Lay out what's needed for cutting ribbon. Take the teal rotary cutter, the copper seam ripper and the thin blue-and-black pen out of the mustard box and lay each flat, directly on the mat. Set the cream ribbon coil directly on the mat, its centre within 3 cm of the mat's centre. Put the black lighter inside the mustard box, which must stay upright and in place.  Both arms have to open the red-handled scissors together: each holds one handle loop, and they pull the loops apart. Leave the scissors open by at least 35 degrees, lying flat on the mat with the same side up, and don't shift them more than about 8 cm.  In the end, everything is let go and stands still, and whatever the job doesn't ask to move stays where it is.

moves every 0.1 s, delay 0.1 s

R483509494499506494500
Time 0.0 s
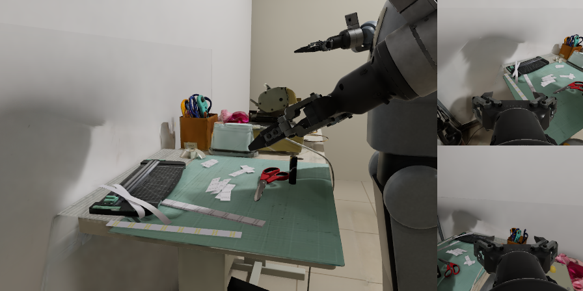C515 R575494580404524488487499599103e709513537 L518530366435556551562500578104e656505332

R467517487498512488500
R458519474498511486500e508448521
R459522475498511485500
R460526476498511484500
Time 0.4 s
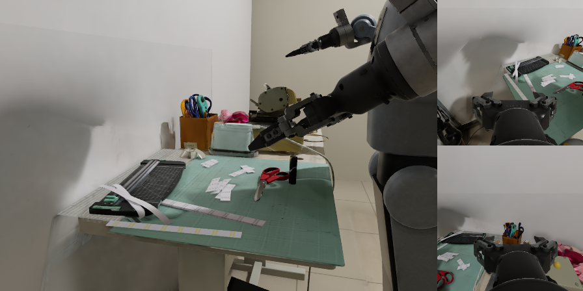C515 R562499578407538503505504600103e708502544 L518530366435556551562500578104e656505332

R460525476498511485500
R460525476499511485500
R460523477499511485500e429468570
R458521477498512485500e407482571
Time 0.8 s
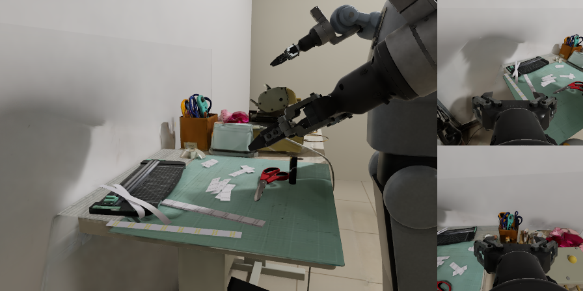C515 R546508571419556518525505597103e694483566 L518530366435556551562500578104e656505332

R457523477497512485500e387500565
R456522479497513485500e375511551
R455520479497513485500e373509531
R472510487498507492500
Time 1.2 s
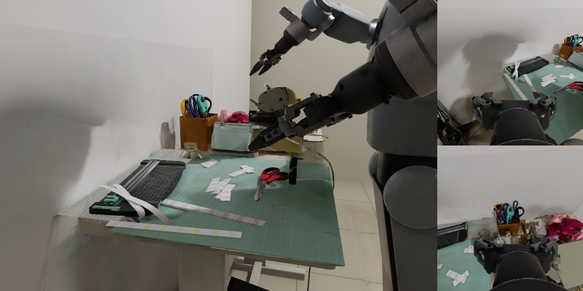C515 R530517563438573530544501590103e655481588 L518530366435556551562500578104e656505332

R490502497
R500500503
hold
hold
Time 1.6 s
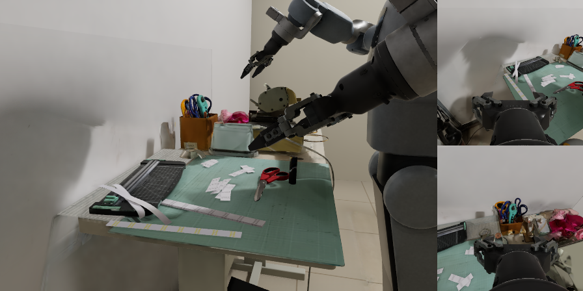C515 R526519560442576531547500588103e639482590 L518530366435556551562500578104e656505332

R484517498506501508475
R468534495512502516475
R467553482513500516460
R467553482512500516469e457515497
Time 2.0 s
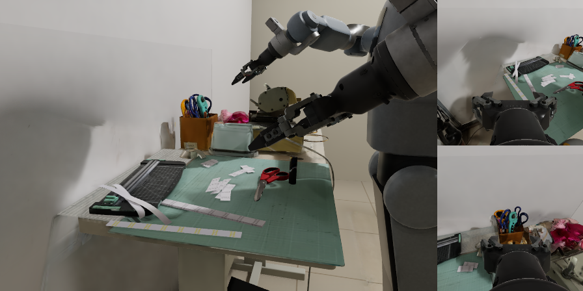C515 R516525562431559542551497586079e634485590 L518530366435556551562500578104e656505332

R468553484512500515460e449516494
R467548490513501515467
R473541499507501508478
R479533508502501501491
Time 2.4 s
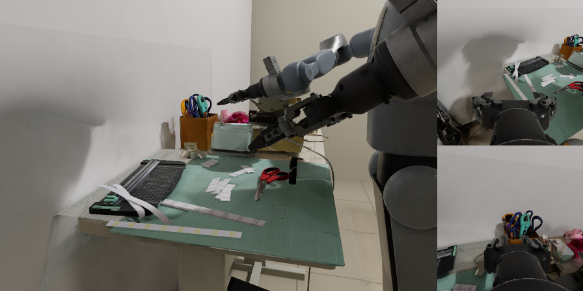C515 R502542556421534550552495585033e616493588 L518530366435556551562500578104e656505332

R487511511e487493497
R496505503e491490499
R498499499
R499500498
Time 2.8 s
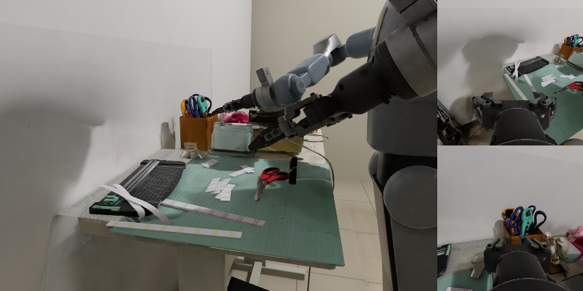C515 R498548559421533552553494585028e611493586 L518530366435556551562500578104e656505332

hold
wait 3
R489504507
R477508514
R476508517
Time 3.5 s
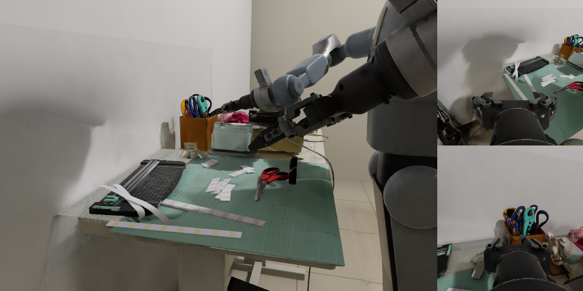C515 R495549560421533551552495585028e609493586 L518530366435556551562500578104e656505332

R481505514e484486496
R488503509e485481497
R491499507
R496500504501500500472
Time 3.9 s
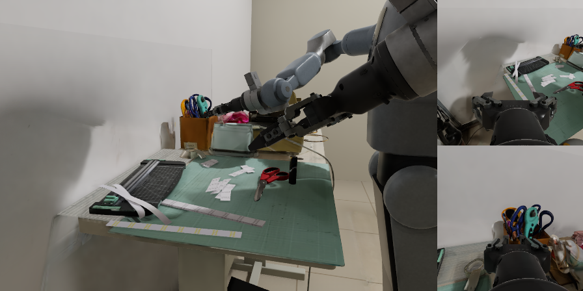C515 R488551564421533552553495585028e605489585 L518530366435556551562500578104e656505332

R499501501501500500472
R500500500501500500482e494489498
R500500500500500500495e494489499
R500499501500500500495
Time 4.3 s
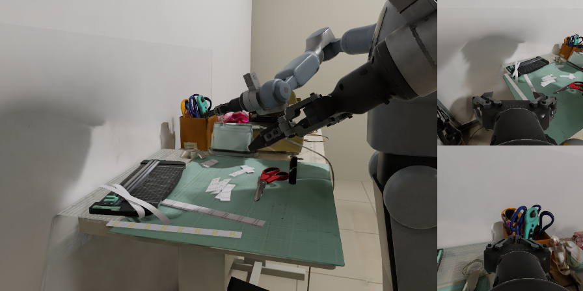C515 R488552565421532552553494585006e603488584 L518530366435556551562500578104e656505332

R500499500500500500495
R500500500
R500488500
R500477499
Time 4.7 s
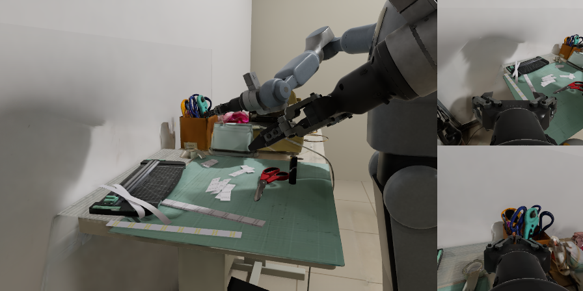C515 R488551565421533552553494585006e603486584 L518530366435556551562500578104e656505332

R500462499
R500456498
R499449499
R499447498
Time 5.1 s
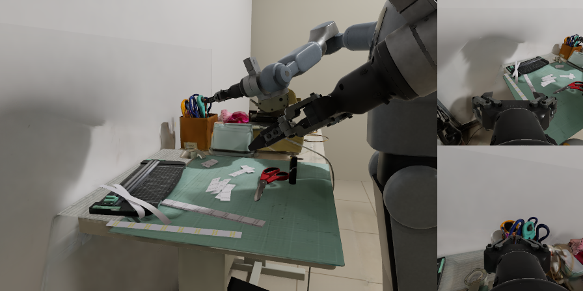C515 R488537565421533552553493584006e607481586 L518530366435556551562500578104e656505332

R499445499
R499445498
R500466499
R500487499
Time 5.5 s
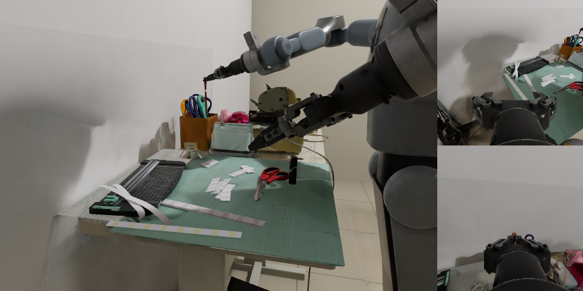C515 R488518565421533552553494585006e611475587 L518530366435556551562500578104e656505332

hold
hold
hold
hold
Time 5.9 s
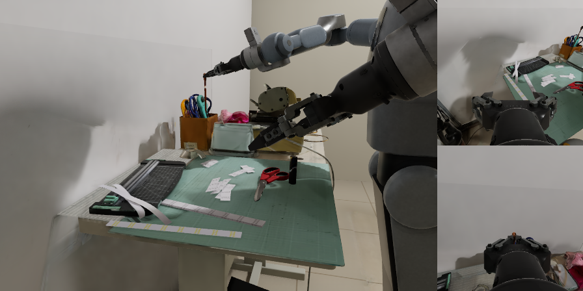C515 R488516564421532552553494585006e611474587 L518530366435556551562500578104e656505332

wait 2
R499502473502489495495
R497504445504479489495
R497503431504475487495
R497502431504475488495
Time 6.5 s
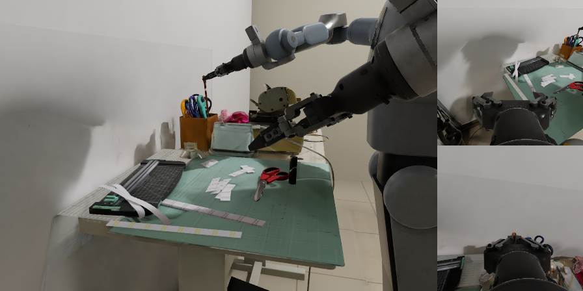C515 R487518551416540538535486593006e611472587 L518530366435556551562500578104e656505332

R497501432505475488495
R497502432505475488495
R496501433504475488495
R495502436504476488495
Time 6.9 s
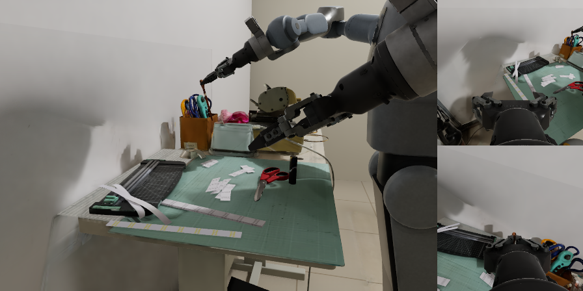C515 R487521522417555509496477597006e606466584 L518530366435556551562500578104e656505332

R495504438505476488495
R495507439505475487495e470465476
R495512443505475487495e469462471
R493514450506476488495
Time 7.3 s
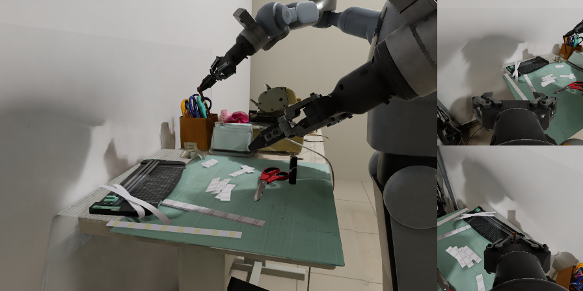C515 R487524495431570484456476586006e594457576 L518530366435556551562500578104e656505332

R494524453505476487495
R494529453505476487495e461477458
R495538460506476487495e459482452
R493542463506476487495
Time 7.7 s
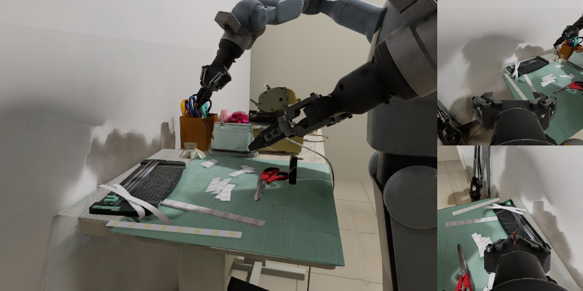C515 R487535473455583467423483562006e579449561 L518530366435556551562500578104e656505332

R493548467505476487495
R493551466505476487495
R492549473504482490495e462516443
R491544477503489494495e471521453
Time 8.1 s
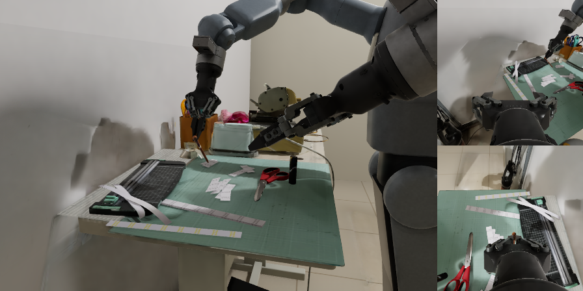C515 R487554458485591462404496529006e562451541 L518530366435556551562500578104e656505332

R492539486502495497495
R494537486
R495533490
R497532491
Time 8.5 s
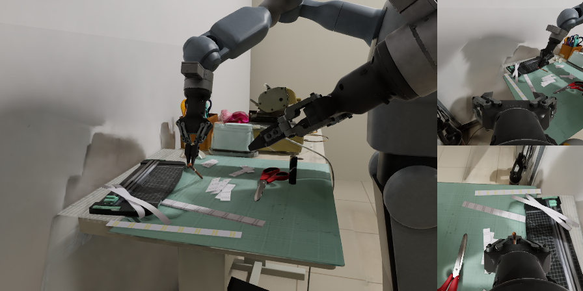C515 R484569451491592463402499522006e554459528 L518530366435556551562500578104e656505332

R498529493
R499527493e494526497
R499522496e496524501
R500517496
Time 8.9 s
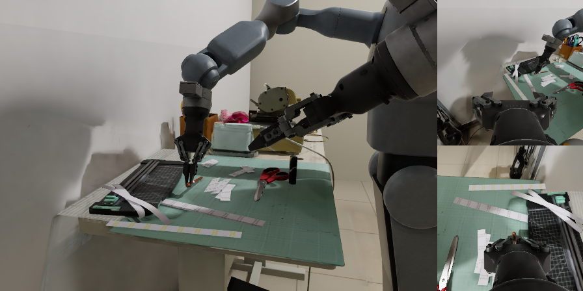C515 R483580448491593464402499521006e551467526 L518530366435556551562500578104e656505332

R499508499500501500517
R500502499500500500517
R501500499500500500514
hold
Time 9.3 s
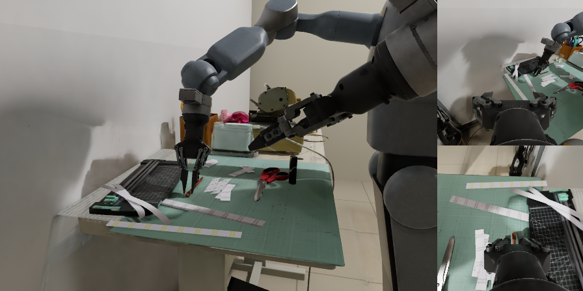C515 R483583448491593463403499522019e551471526 L518530366435556551562500578104e656505332

hold
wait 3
R501480509
R503460518500501501500
R501448532498511506500
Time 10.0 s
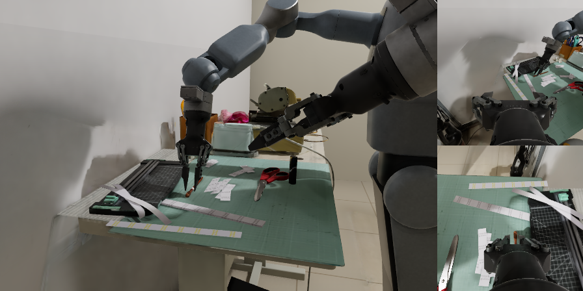C515 R484579450491593464403500523022e553468530 L518530366435556551562500578104e656505332

R505451539497519510500
R513455547496523512500
R515455545495524513500
R516459548495525514500e551478550
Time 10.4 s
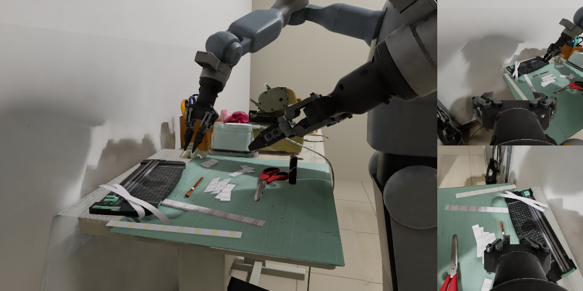C515 R483558469465588466415486551022e567457552 L518530366435556551562500578104e656505332

R515461547495525514500e549476538
R515468553496525514500
R514475555496526514500
R516484557496526514505e539505527
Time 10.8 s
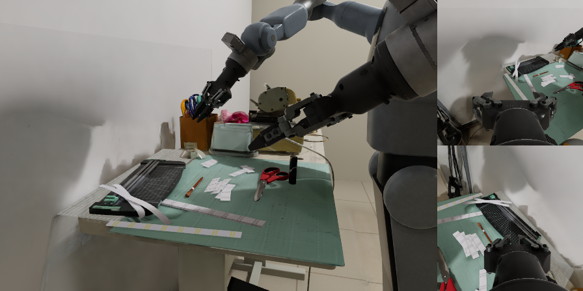C515 R486543492436575481446475581022e587453570 L518530366435556551562500578104e656505332

R516489557495526514505e533509522
R516497561495527513508
R516503562495527513506
R517509564495527513508
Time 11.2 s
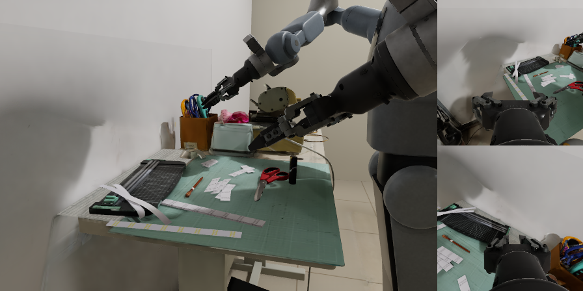C515 R490537518418558506488474596028e600458580 L518530366435556551562500578104e656505332

R517512565495528514505
R516514566495528514508
R516515566495527513506e503528506
R515513569495528513508e501526504
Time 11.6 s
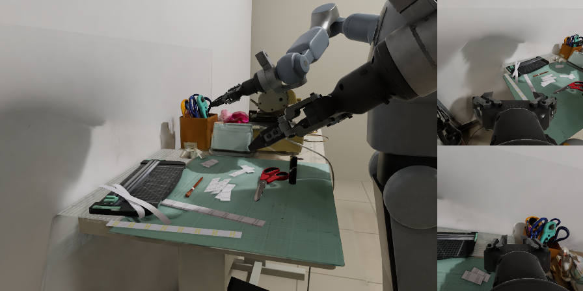C515 R495540545416540536532483593036e604468584 L518530366435556551562500578104e656505332

R514511570495529514506
R501513553497519509505
R489517536499509504500
R490510519500504502500
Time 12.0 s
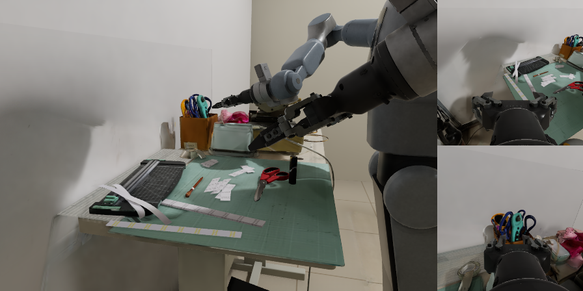C515 R498544568426531560562495579043e603476584 L518530366435556551562500578104e656505332

R497504507
hold
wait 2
R488506511500501500500
R476511522500502499500
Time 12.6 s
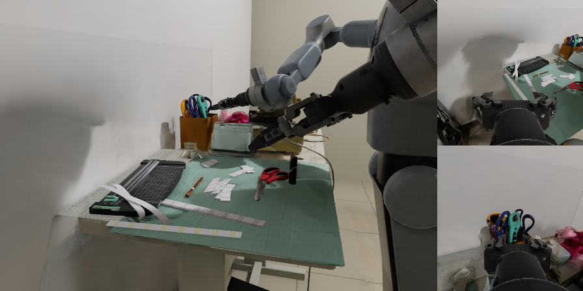C515 R496547572427530561563496577044e601477584 L518530366435556551562500578104e656505332

R476510524
R481507520
R487506513
R491504510
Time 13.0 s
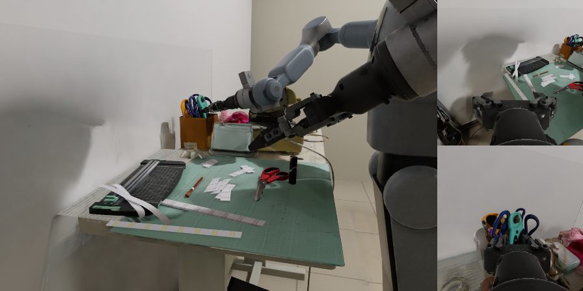C515 R487550579428530563565496576044e598478583 L518530366435556551562500578104e656505332

R495502504500501500460
R499501502500501500460
R500500499500500500467
R500500500500500500466
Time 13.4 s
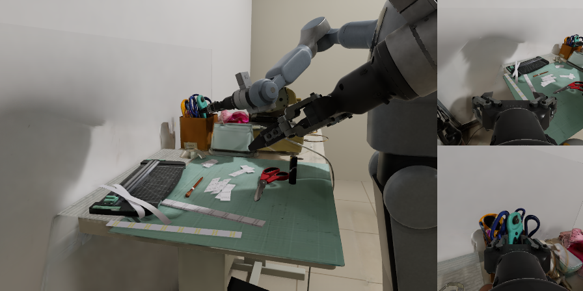C515 R486551581429530563565495576035e598479582 L518530366435556551562500578104e656505332

R500501500500500500466
hold
R500488500
R500475499
R500458500
R500452499
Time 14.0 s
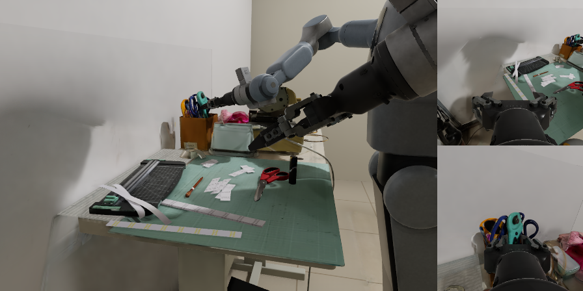C515 R486545581429531564565495575035e600476583 L518530366435556551562500578104e656505332

R500446499
R501444498
R501443498
R501443498
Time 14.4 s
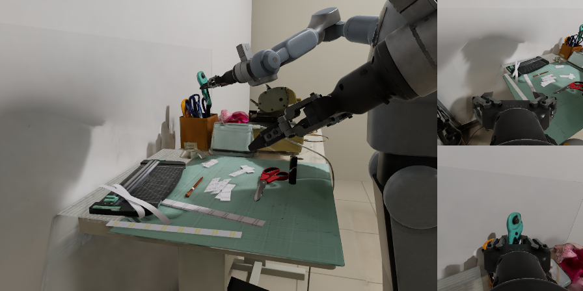C515 R486525581429531564565495575035e606469585 L518530366435556551562500578104e656505332

R500464499
R500485500
hold
hold
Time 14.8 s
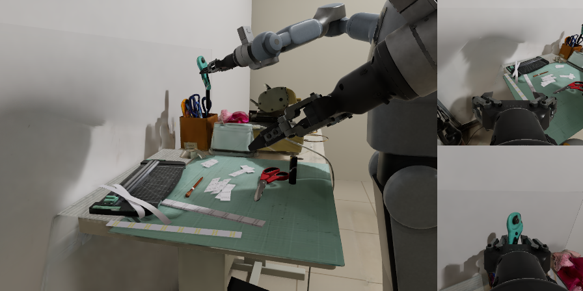C515 R486513581429530563565496576035e610465585 L518530366435556551562500578104e656505332

hold
R502503474502491491490
R504505447504481483490
R503501432504477481490
R504501433504478481490
R502499432504477482490
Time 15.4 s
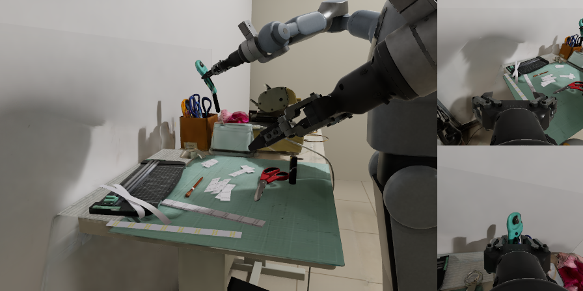C515 R488517561425546547542478588035e610461584 L518530366435556551562500578104e656505332

R503500433504478481490
R503500435504478481490
R502500436504478482490
R503505444504479482490e479464475
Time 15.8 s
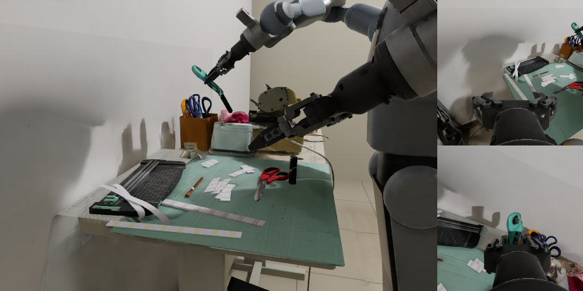C515 R491519533429566526503467594035e604451578 L518530366435556551562500578104e656505332

R503509447504479482490e479450464
R503514458505480482490
R504519463505480482490
R504525475506481482490e483439425
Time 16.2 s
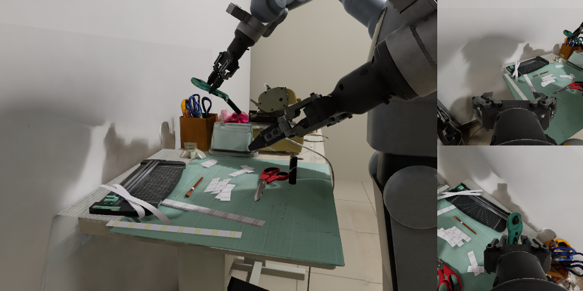C515 R494526510445583508463468587035e595432563 L518530366435556551562500578104e656505332

R504531481507481483490e477461430
R504540490506482483490
R506548492505482483490
R508558499504482482490e459521474
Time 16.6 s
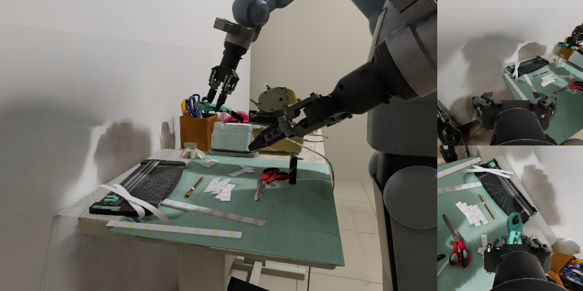C515 R497540501467595502432475569035e585420539 L518530366435556551562500578104e656505332

R509563501504482482490e457526471
R507563505504482483490
R508563503504482483490
R504552503503489489490
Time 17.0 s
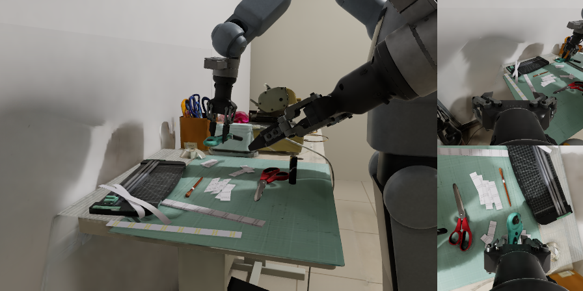C515 R502566501493600502412493546035e569431530 L518530366435556551562500578104e656505332

R500541502501494494490
R499527502500497498507
R499520501e492518507
R499509500500500500517e497511508
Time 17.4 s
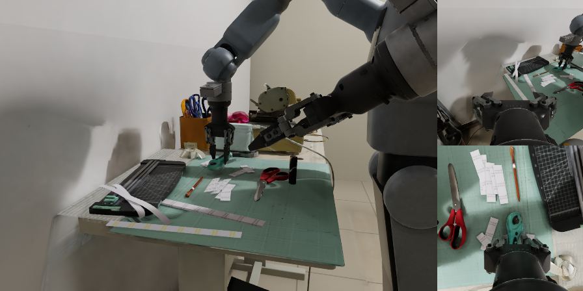C515 R503581502501600503408499538035e560442526 L518530366435556551562500578104e656505332

R499502499500501500516
R498499499500500500513
hold
hold
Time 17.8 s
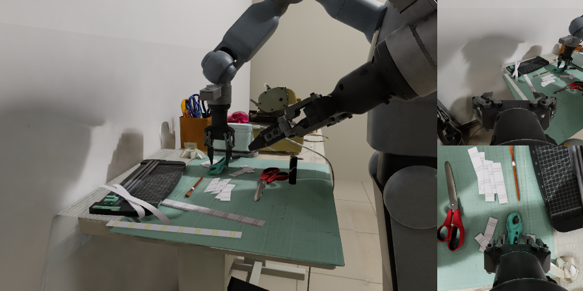C515 R503582502501600503408500539050e560443528 L518530366435556551562500578104e656505332

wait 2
R500480499
R501461499
R508453495499501502500
R520459490497503502500
